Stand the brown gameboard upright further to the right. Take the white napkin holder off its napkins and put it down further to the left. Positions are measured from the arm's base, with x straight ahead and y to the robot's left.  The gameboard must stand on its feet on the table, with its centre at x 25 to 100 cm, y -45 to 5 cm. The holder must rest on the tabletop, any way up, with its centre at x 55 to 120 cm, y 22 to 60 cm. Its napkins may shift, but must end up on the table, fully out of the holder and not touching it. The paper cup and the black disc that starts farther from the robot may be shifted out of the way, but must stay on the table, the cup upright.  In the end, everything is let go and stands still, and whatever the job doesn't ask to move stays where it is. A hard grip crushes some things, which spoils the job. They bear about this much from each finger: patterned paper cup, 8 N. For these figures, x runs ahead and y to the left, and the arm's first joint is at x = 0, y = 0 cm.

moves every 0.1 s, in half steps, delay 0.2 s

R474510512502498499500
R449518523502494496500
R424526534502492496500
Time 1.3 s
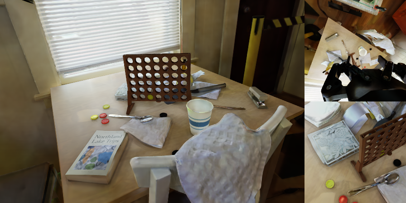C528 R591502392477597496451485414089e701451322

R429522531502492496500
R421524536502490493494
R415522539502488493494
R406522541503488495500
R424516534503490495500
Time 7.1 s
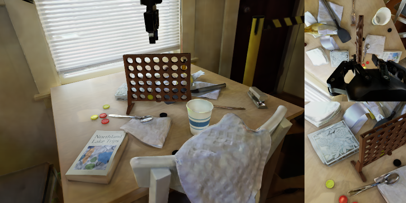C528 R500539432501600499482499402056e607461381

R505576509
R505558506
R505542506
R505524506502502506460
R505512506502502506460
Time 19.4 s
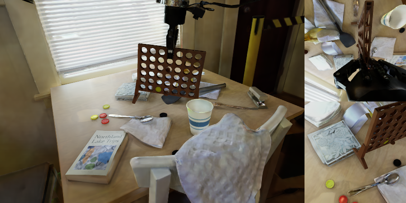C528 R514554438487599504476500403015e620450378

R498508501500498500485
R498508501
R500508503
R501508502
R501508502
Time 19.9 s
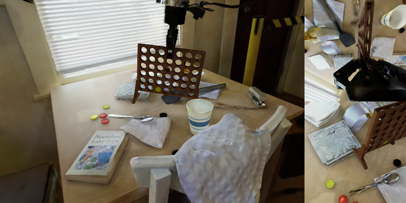C528 R514554438486599503477500403015e620450378

R501502502
R501496502
R501488502
R501480502
R501480502
R501480502
R501480502
R501480502
R501480502
R500482500
R500482500
R500482500
R502486499
R503490497
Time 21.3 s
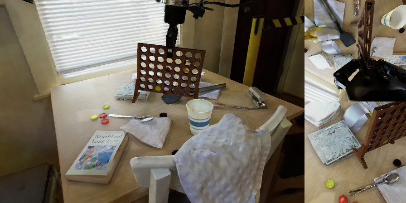C528 R514553438486599503478500403015e620450378

R503496497
R503498497
hold
hold
hold
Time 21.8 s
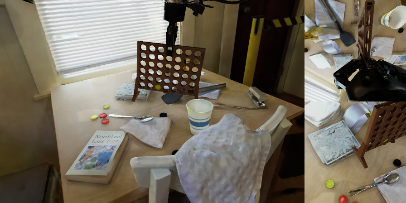C528 R514551438487599503478500403015e620450378

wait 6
R494484502499502493490
R487468506497502487490
R483458514496492480490
R477454525498484476490
R496476535502468480490
R515500540502456487490
R539516540503448495490
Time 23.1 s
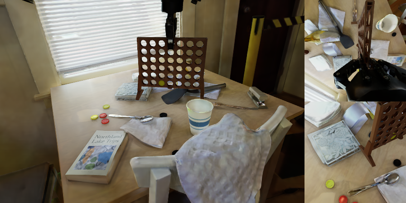C528 R515544436496600499480498402015e620450378

R561518540503446495490
R580516535503444497490
R593508526504442499490
R601502516504442502490
R601500511505442503490
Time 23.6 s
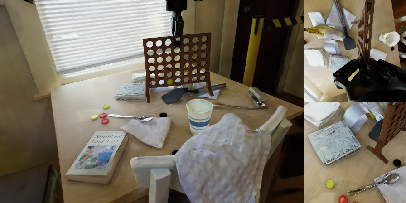C528 R523545442501600498509498400015e621450379

R575500504505456503490
R572502501507458505490
R574504500507454505490
R561506501505460506490
R571504503505460506490
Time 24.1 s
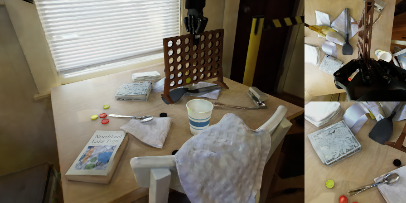C528 R540544443502600498537497407015e631444376

R578502502505458506490
R567502501505462506490
R571500497505460506490
R574498494505456506490
R564498495505462506490
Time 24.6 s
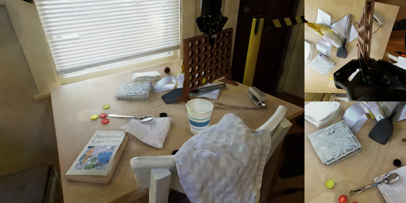C528 R554545443503600498557497418015e639439371

R570498496504460507490
R577498495505458509490
R566498497505462509490
R571498494506460508490
R574496492506456508490
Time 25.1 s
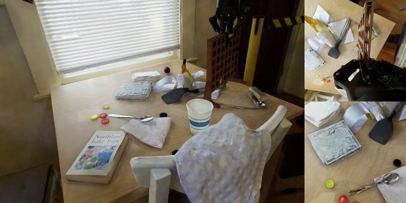C528 R567545441503600497573496432015e647436365

R560496493506462508490
R563498494506458508490
R566502494506452508490
R558510497506462508490
R550518500508476506490
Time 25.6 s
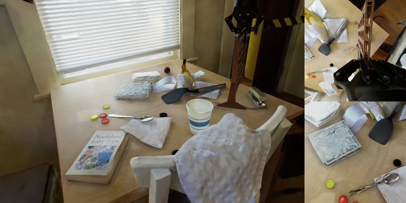C528 R583545437503600497588496453015e656434357

R526530506508486506490
R510536512508490503490
R499536517508492503490
R494532521508494503490
R492530525508494503490
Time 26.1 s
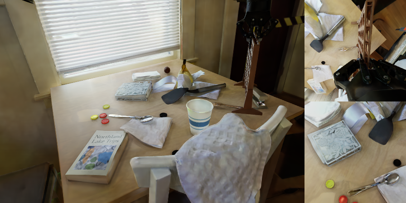C528 R591550434501600497593498462015e661434353

R489526528507494502490
R489522528507494502490
R488520529507494502490
R488520529507494502490
R489520528507494502490
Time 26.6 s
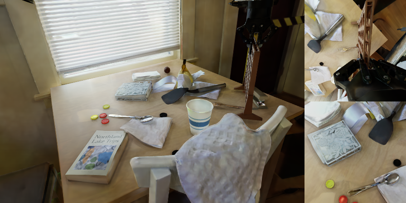C528 R591555433501600497593498462015e660434354

R489520528507494502490
R489514528507494502490
R489508528507494502490
R489506528507494502490
R491506526507494502490
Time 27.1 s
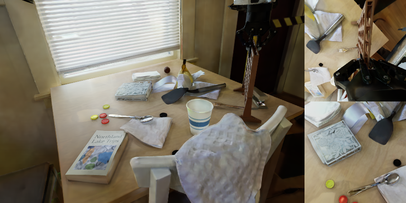C528 R591557434501600497593498462015e658434355

R491506526507494502490
R494506524504494502490
R497504518
R498502513
R498502510
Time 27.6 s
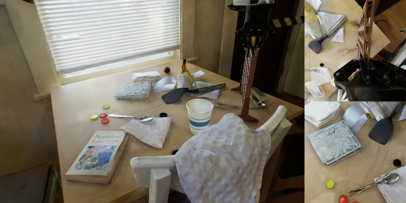C528 R590558436500600499593500464015e658434356

R497502505
R497502503
hold
hold
hold
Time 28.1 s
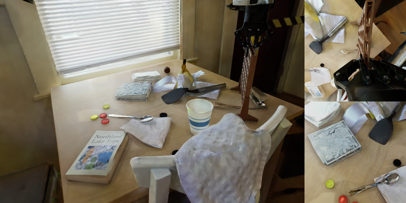C528 R590558437499600500594501465015e657434357

hold
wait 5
R500502497500502500525
R500502497500502500525
R500502497500502500525
R502498499500502500516
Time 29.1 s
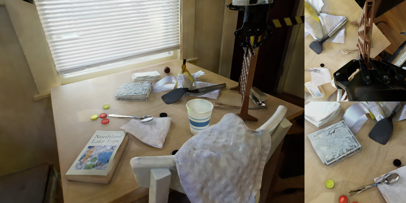C528 R590558437500600500594500465020e657434357

R500494500501502502507
R500492500
R500492500
R500492500
R500492500
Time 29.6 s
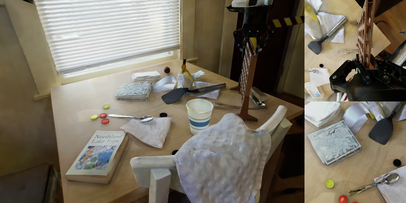C528 R590559437500600499594500465040e656434358

R500494500
R502496499
hold
R503476497
R503454497
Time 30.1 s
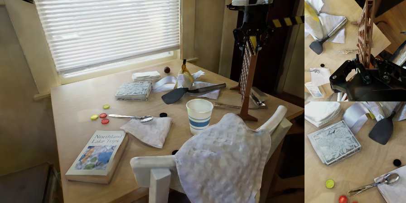C528 R590558437500600500594500465040e657434357

R505414496
R506382495
R508402494
R506438492
R508476491
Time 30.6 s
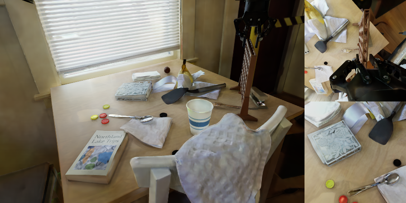C528 R589547438498600502593502465040e660434353

R506500492495500494500
R505506493495500494500
R505506493495500494500
R503506497496498495500
hold
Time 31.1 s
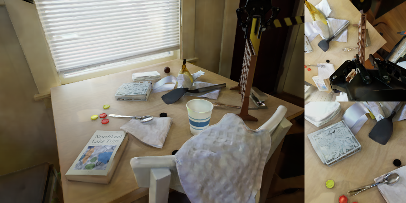C528 R590541437498600502593502464040e664434349

R497502503
R495498504
R497498503
hold
hold
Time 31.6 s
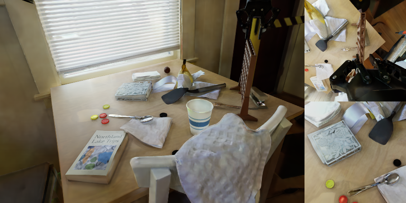C528 R590542437500600500594500465040e663434350

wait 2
R475486505500516497500
R450472509503530495500
R450474509503528495500
R431482509503532492500
R420494508504540489500
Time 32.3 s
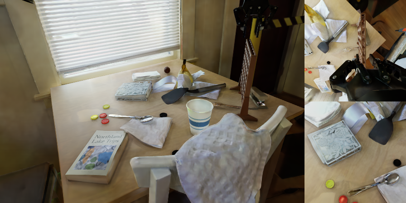C528 R587539438501600501591500458040e661434352

R433502507502532490500
R423514508502536490500
R417522508502540490500
R433520507502534493500
R429530506503536492500
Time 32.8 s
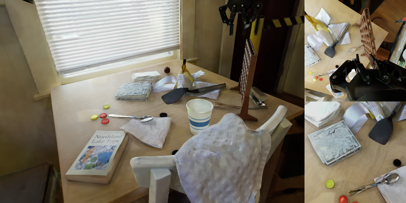C528 R575538438506600503579497439040e654435358

R426538506503540492500
R440532504503532492500
R438546501503536492500
R436556499503540492500
R449546499502532493500
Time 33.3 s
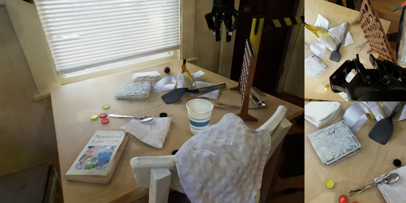C528 R563543439512599503564495423040e644437366

R451558498502536493505
R452568496503540492505
R462554496502532493500
R464566494503536492500
R466574495503540492500
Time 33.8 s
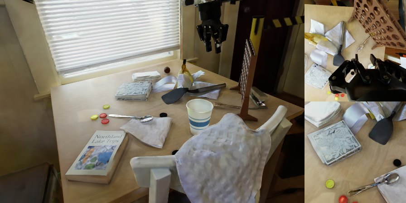C528 R555553438518598502544494410045e634441373

R475560495503532495500
R480570496503536492500
R483578496505540493500
R486562499506532495500
R490572498506536495500
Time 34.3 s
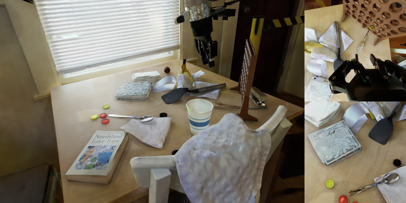C528 R552566437523597499523494403045e626447379

R492580499506540495500
R493566501506532498500
R494570500506532498500
R494568500506534498500
R496566498507534499500
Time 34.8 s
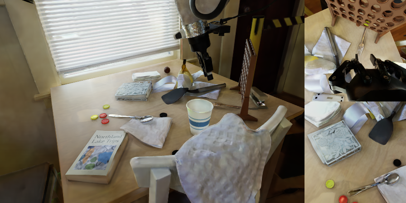C528 R552578435529596496500495400045e620452383

R493550498504524502500
R493544498503520503500
R493536498503520503500
R493534495503520503500
R492532494501518504500
